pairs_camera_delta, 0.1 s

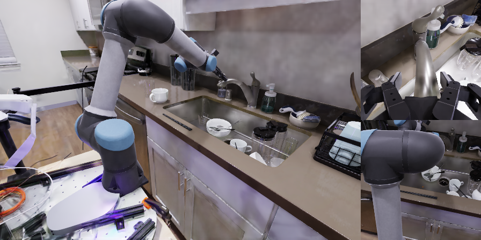R 262 -250 1037, 76 61 23, -8 44 -89, 64. Camera 426, 0 -89 -45

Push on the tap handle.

position x=-6 y=-32 z=-43 rotation rx=+14.0 ry=+2.0 rz=+5.6 grip=-5
